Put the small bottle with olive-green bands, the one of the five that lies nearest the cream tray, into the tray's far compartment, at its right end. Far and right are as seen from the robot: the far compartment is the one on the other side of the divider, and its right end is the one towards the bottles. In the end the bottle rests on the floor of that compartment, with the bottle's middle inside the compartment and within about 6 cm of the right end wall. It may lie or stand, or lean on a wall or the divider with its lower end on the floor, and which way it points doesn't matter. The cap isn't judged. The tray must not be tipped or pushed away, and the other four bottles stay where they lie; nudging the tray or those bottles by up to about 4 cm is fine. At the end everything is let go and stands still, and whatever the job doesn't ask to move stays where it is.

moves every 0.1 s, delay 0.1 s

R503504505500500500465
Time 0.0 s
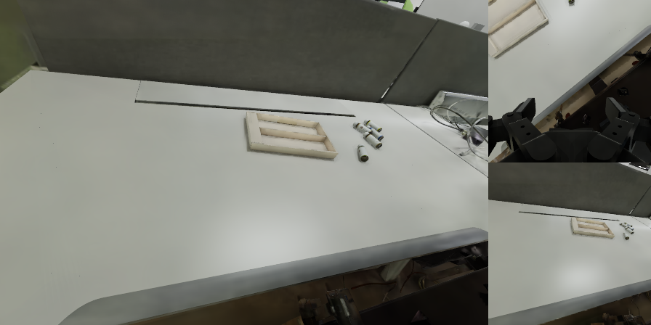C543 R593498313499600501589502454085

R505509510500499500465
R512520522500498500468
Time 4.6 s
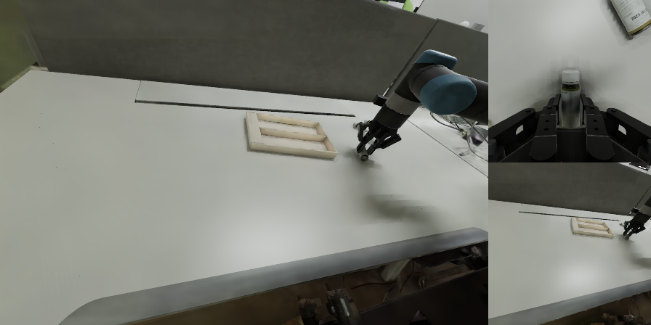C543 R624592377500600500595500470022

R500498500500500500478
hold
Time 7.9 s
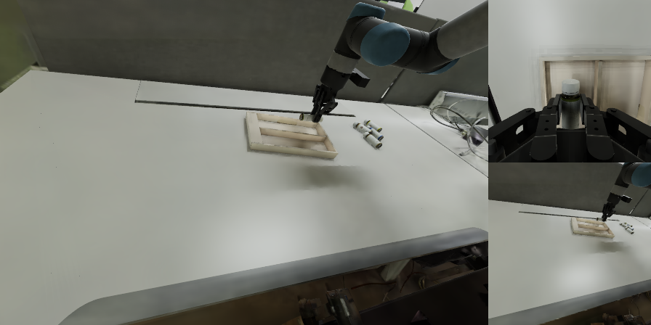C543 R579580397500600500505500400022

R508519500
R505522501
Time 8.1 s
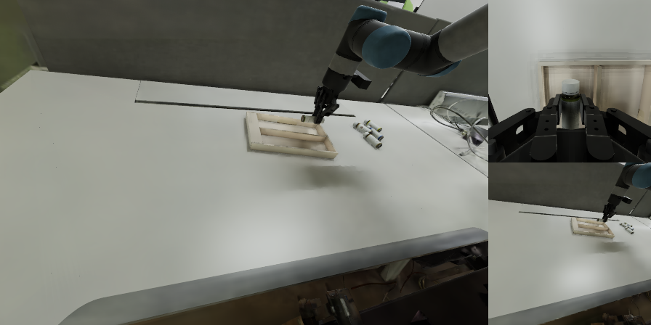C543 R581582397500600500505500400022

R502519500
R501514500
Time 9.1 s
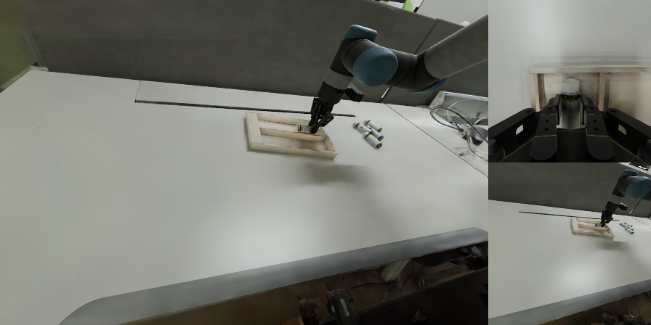C543 R581591397500600500505500400022

R501499500500500500518
R501499500500500500518
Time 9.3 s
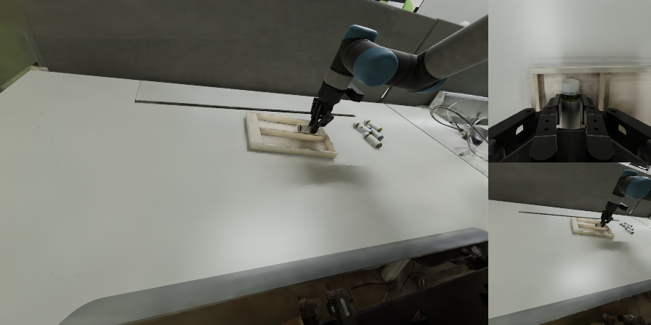C543 R581591397500600500505500400027

R500498501500500500510
R500494500
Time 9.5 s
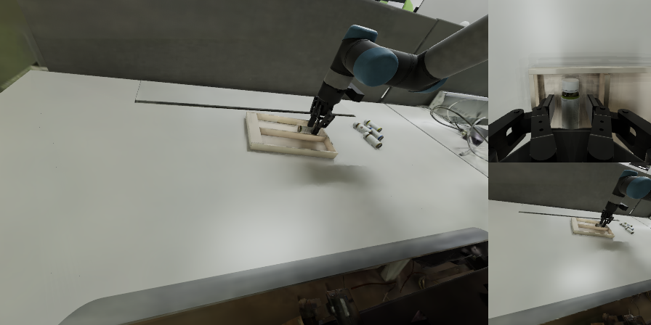C543 R582591397500600500505500400040

R500491501
R500480501
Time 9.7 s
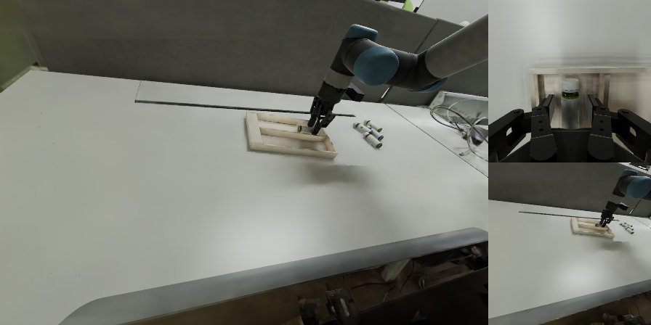C543 R582590397500600500505500400040

R500472501
R500457501
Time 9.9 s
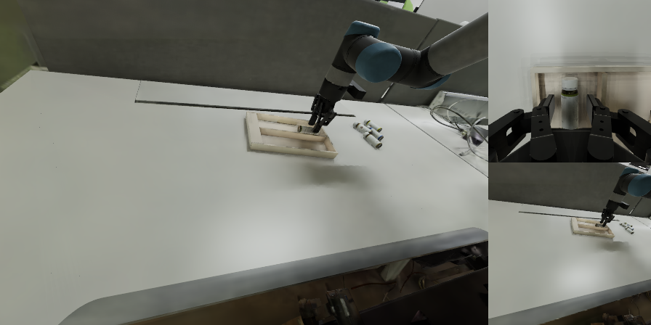C543 R582587397500600499505499400040

R500450502
R500449502
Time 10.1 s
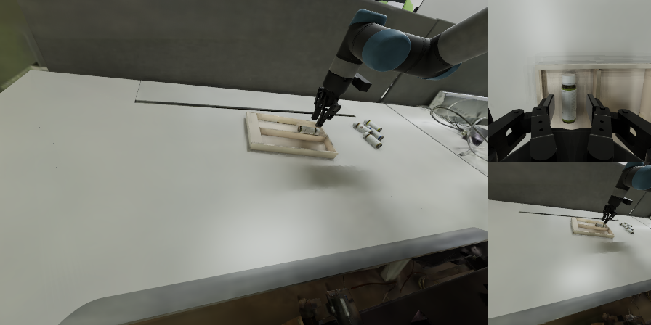C543 R582580397500600499505499400040

R500453502
R500466502
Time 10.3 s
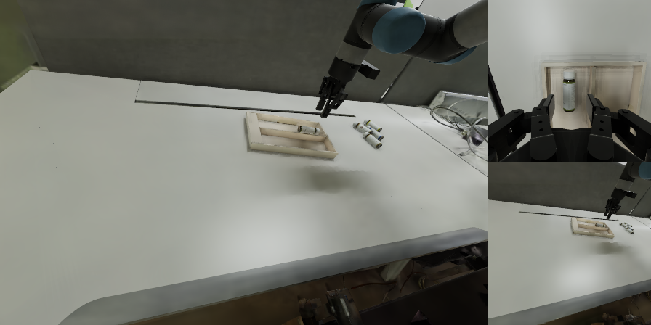C543 R582571397500600499505499400040

R500474502
R500487502
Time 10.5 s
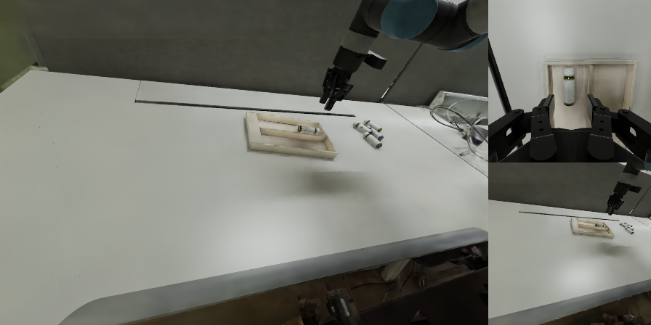C543 R582566397500600499505499400040

R500492502
R500497502
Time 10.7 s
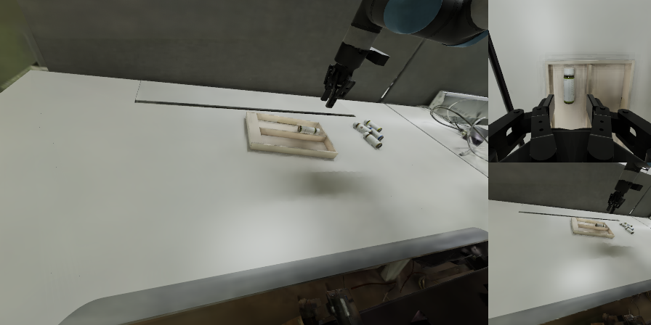C543 R582564397500600499505499400040

R500497502
R500498502
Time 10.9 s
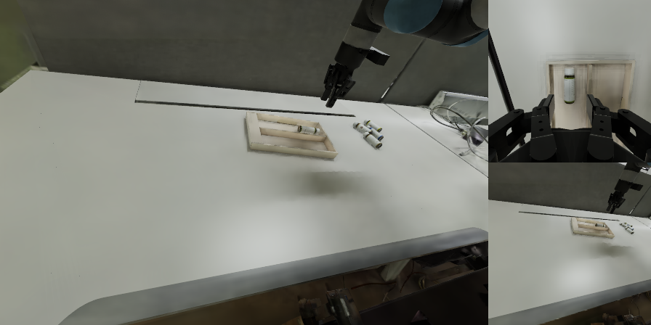C543 R582564397500600500505500400040

R500498501
hold
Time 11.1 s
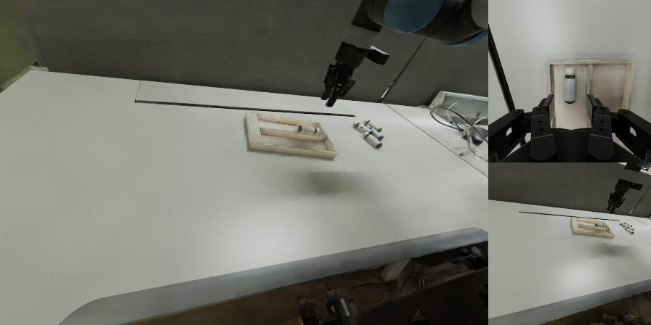C543 R582563397500600500505500400040

hold
hold
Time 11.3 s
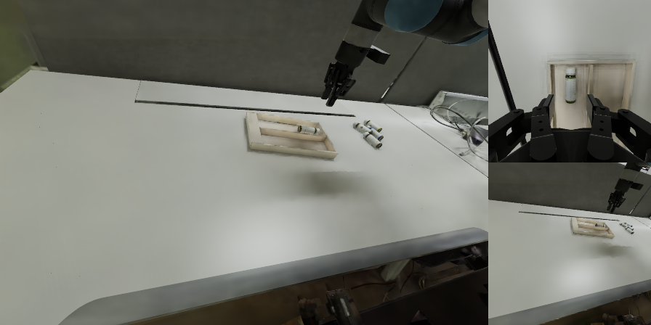C543 R582563397500600500505500400040

hold
hold
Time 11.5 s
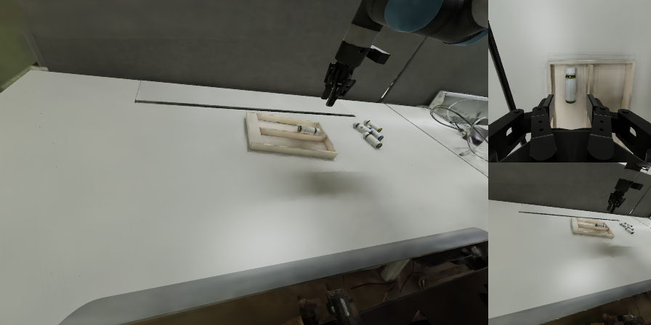C543 R582563397500600500505500400040

hold
hold
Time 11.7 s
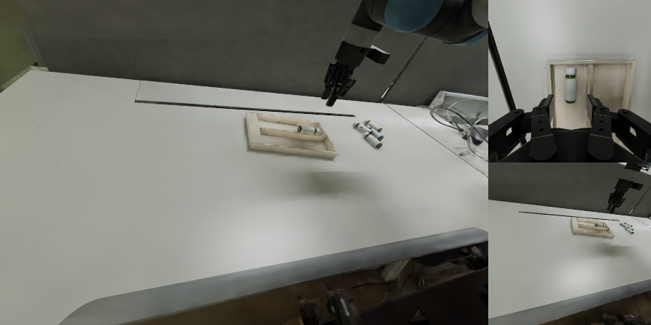C543 R582563397500600500505500400040

hold
hold
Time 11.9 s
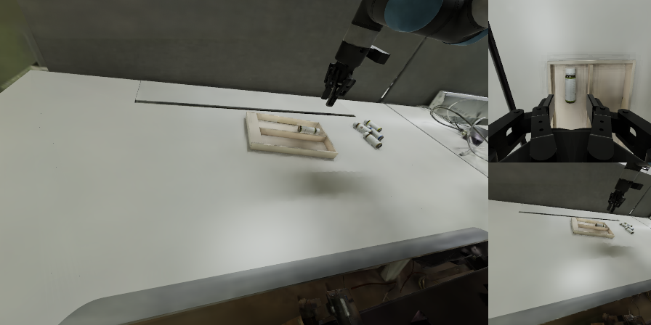C543 R582563397500600500505500400040

hold
hold
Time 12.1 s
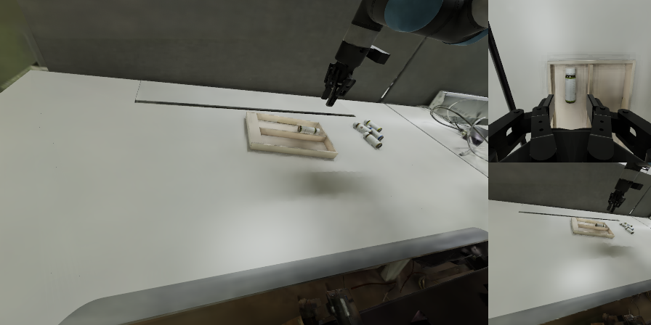C543 R582563397500600500505500400040

hold
hold
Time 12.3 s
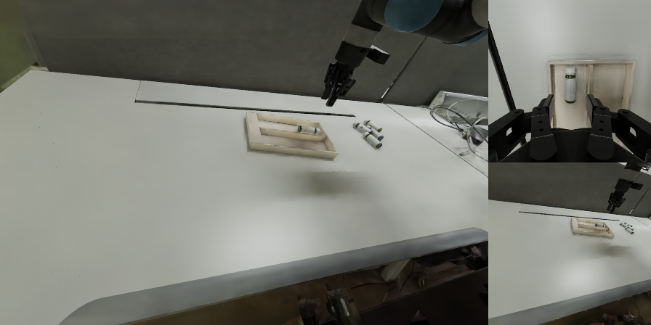C543 R582563397500600500505500400040

done
